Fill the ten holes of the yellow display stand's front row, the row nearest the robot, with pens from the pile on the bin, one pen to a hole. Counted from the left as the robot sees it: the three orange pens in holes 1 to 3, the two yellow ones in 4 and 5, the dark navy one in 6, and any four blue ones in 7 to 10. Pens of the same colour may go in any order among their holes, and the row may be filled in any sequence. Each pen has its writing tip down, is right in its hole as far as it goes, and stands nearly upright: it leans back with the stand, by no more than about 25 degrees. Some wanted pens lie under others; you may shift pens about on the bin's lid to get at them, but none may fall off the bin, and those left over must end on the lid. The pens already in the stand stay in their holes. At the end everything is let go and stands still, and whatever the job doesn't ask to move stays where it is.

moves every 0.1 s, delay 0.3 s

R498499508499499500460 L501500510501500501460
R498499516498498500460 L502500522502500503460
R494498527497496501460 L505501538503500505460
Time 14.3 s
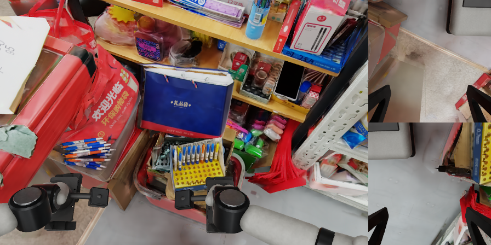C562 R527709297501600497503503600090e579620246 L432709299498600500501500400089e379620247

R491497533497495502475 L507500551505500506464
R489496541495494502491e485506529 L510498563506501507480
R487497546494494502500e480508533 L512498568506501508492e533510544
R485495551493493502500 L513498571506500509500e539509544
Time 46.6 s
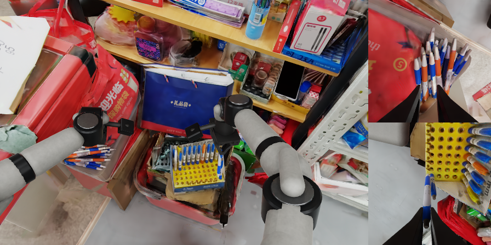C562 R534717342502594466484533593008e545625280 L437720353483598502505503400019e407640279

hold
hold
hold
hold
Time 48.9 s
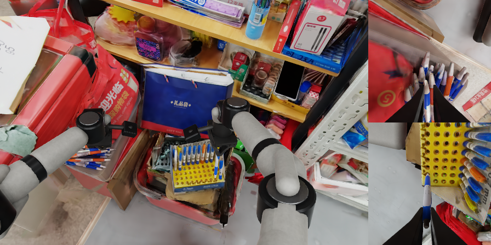C562 R532721343500594467485533593008e544627281 L441730352493599491510491401010e412646280

R502507497 L499508499
R501507497 L499510498
R501504498 L499507498
L499503499
hold
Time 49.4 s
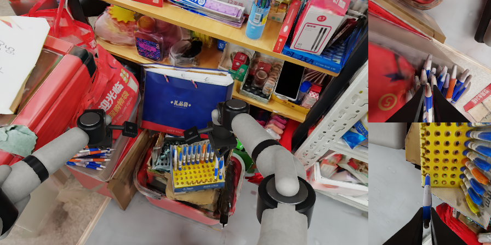C562 R532723342500594467485533593008e544628281 L441732352492599491510492401010e413647281

hold
R499506498
R498512496
R499514495
R500512496
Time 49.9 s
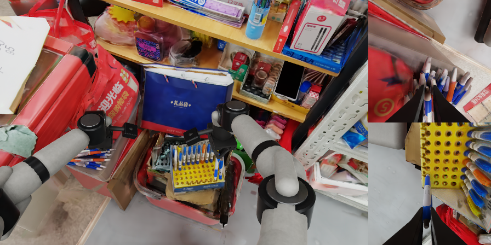C562 R532724342500595467485532593008e544629281 L441733352492599491510492401010e413648280

R500506499
R500502500
hold
hold
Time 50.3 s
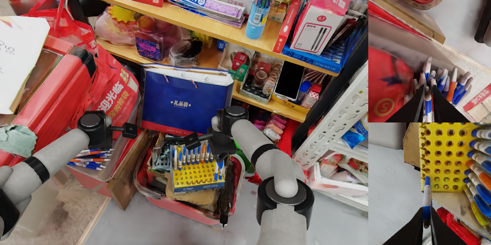C562 R533729340500594467485533593008e544630281 L441733352492599491510492401010e413648280

R499503499 L500500500500500501495
R498507498 L500500500500500501495
R498510497 L500500499499500501495
R499510496 L500500500499499500495
R499506498 L500500500500499500495
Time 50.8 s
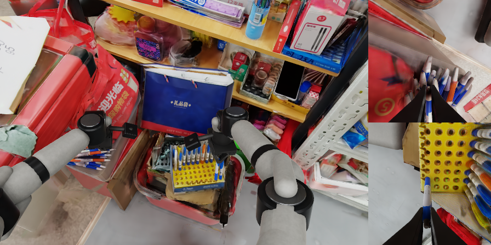C562 R533730340500594467485532593008e544631281 L441733352492599491510492401006e413648280

R499502499 L501500499500500500505
hold
hold
R499500500500500500522 L499494500
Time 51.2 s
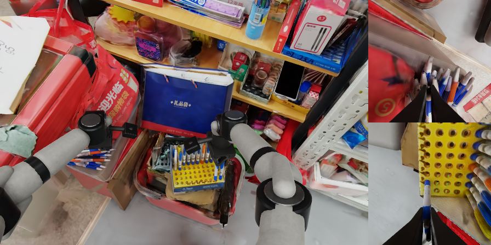C562 R533732339500594467485533593008e544632281 L441733352492599491510492401005e413648281

R499500500500500500522 L498488501
R500494501500500500515 L498480501
R500488503 L499475501
R500481505 L506475498503506501500
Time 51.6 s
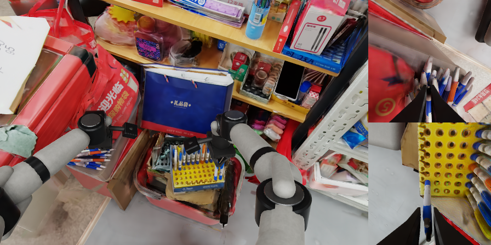C562 R533732339500594467485533593028e544632281 L440732352492599491509492401005e413647280

R499475507 L513477495506513502500
R499470507499503501500 L520480490511521503500
R497467506499505502500 L522480489516527504500
R489464501497510504500 L518487487518531505500
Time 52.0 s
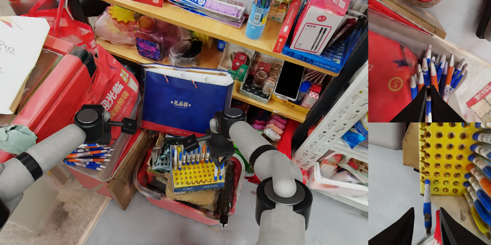C562 R532727341500594467484532593029e544630281 L443723351490599495501495400005e409642279

R481462497495515505500 L513493487519531505500
R477462494494517506500 L511498485518531505500
R475462493494518507500 L513498484518532505500e485482486
R476462492494519508500 L515496485519533505500e488482488
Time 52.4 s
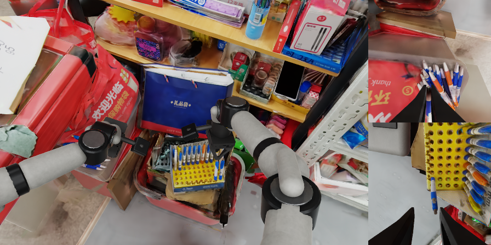C562 R528716340492593463495537593029e545624280 L452718346488596523461517410005e401636274

R477462492494519508500 L515494486519533505500
R477462493494519507500 L516494486519532505500
R476462494494519507500 L517496483518532505500
R476464494494517507500 L518496483518533504500
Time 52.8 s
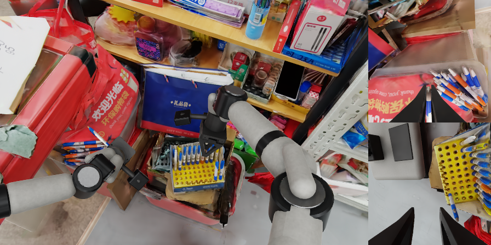C562 R518702337474588460516545588029e547617278 L458719339498586550424531443005e396631269

R479467495495515506500 L519496483518533504500
R483472496497513505500 L518497483518532505500
R485475497497512505500 L518498482518532505500
R489484497498509504500 L516498484518532506500
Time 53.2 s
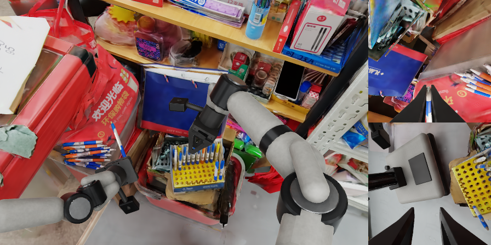C562 R508690333457581460532555577029e548612276 L466718332520572567406534492005e394628266

R492492497499506502500 L519497483518533505500
R493499497499503501500 L519497483518533505500
R492501497 L518498482518532505500
R492504497 L517497485515528504500
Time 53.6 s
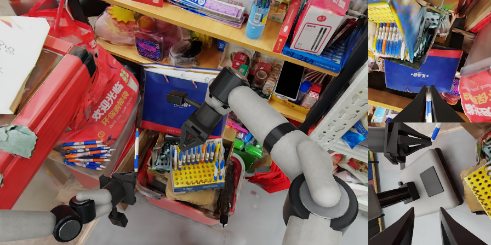C562 R503684331448577463539560570029e550610275 L473718323550556566414520547005e395626266

R492507495 L515497487513524503500
R494507496 L511497492509517502500
R494505496 L508499493506512501500
R497501498 L505498496503506500500
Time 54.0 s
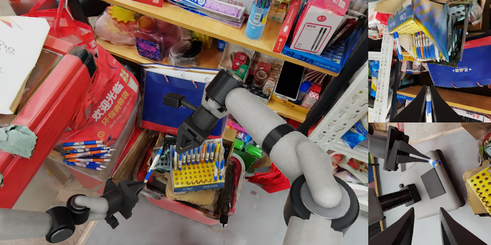C562 R501687330448577463539559570029e550611275 L479718317569548555436503577005e397626268

L502498498
L501498499
L501498499
L501499499
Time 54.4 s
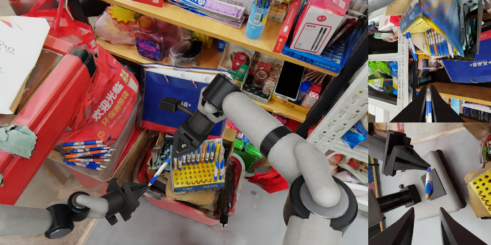C562 R500688329448577463539560570029e550612275 L480718316572546552442500581005e399626269

hold
hold
hold
hold
hold
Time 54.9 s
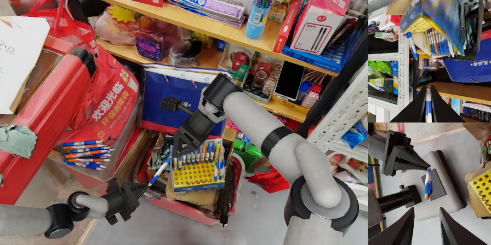C562 R500687329448577463539560570029e551612275 L480717316572546551442500582005e399626269

R496506498501501500495
R492511496502501499495
R488516492501500499493
R487518490
R489516491
R492514492
R496508496
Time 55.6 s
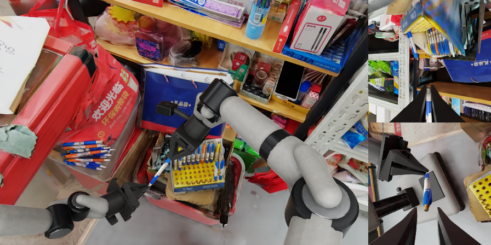C562 R496693327448578466541558571021e551614275 L480717316572546551442500582005e399626269

R498504497
R499502499
R499502499
R499502499
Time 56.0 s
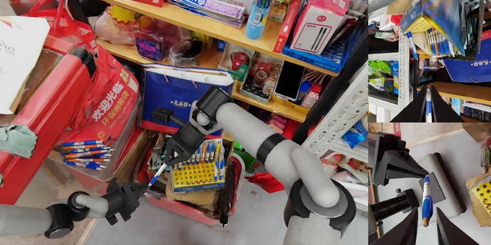C562 R495695326448578466541558571021e552616276 L480717316572546551442500582005e399626269

R499502499
hold
hold
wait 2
R501500500500500501495
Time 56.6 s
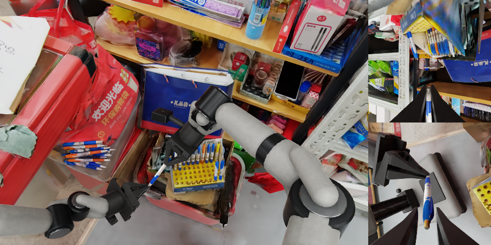C562 R494695325448578466541558571021e552616276 L480717316572546551442500582005e399626269

R503500501500500501495
R503499501500500500491
R501499500500500500492
R501499500500500500494
R501499500500500500494
R501499500500500500495
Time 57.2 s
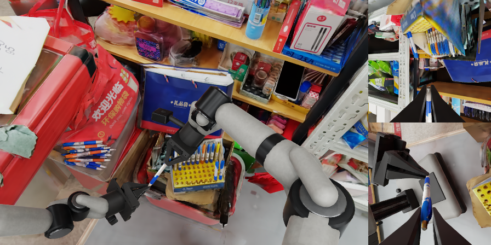C562 R494696325448578466540558571012e552616276 L480717316572546551442500582005e399626269

R501499500500500501495
R500499500500500501505
hold
hold
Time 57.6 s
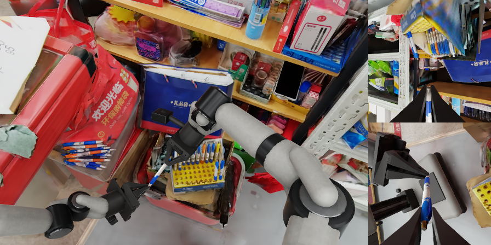C562 R494696325448578466540558571011e552616276 L480717316573546551442500582005e399626269

hold
R501500500499500500500 L500500500500500500516
R501501499 L500500500500500500516
R500502498 L492496495500500500512
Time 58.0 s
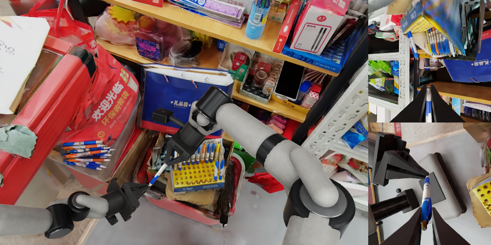C562 R494696326448578466540558571011e552616276 L480717316573546551442500582005e399626269

R500502499 L485491490
R505501503501498498500 L480491497495490497500
R509501505502496498500 L482493506491482495500
R514502507503493497500 L481498515486473493500
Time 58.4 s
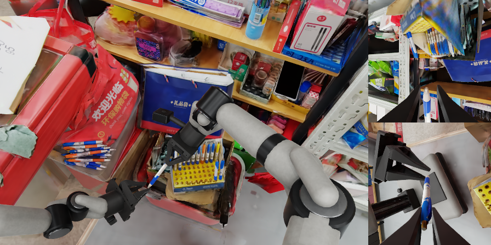C562 R494695325447577465540559570011e552616276 L477717315572547551442499582019e397625268

R516501508504491497500 L480500521484468492500e485507488
R521503509505489496500 L480503520482467491500e487509489
R523504510505488496500 L478507515481467492500
R529504512505486495500 L478507516482468493500
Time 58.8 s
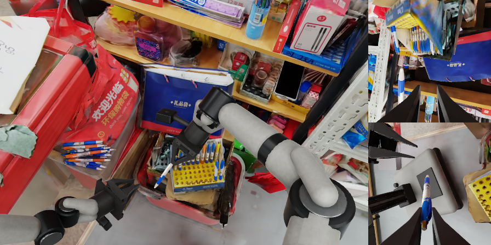C562 R500696327452580463536556575011e551615276 L470714321558549565420517558019e393623263

R531504514506484495500 L481504517482468492500
R534504514506483494500 L481504517482468491500
R535504514506483494500 L480505515482468491500
R536506514506483494500 L480505515482468491500
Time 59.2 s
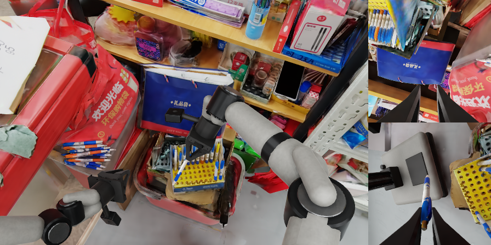C562 R512698331465585461523548585011e551614275 L462715329532560573407536512019e390626261

R536507513506483495500 L481504516482468492500
R529512511505485495500 L482504515482468492500
R521517509505486495500 L484505514482468491500
R510523505504489496500 L485506514481468491500
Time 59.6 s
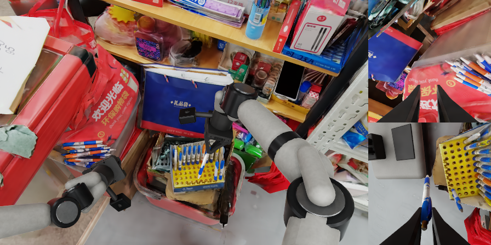C562 R526700337481591463504539592011e551615276 L453715338508574566418543462019e390629262

R499526504503490498500 L482507514481468491500
R494526502503492499500 L484507513483471492500
R493524501503494499500 L487508511484473493500
R494519503502496499500 L491510507486478494500
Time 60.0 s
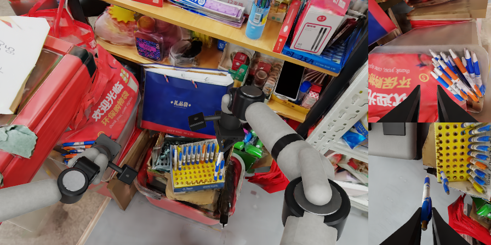C562 R532707339492593465491535593011e550618276 L446715346493588547451538422019e392633266

R493515504502497499500 L494511506489483494500
R494512506 L495514505490485495500
R495509508 L494516505490485495500
R496508507 L497513504491488496500
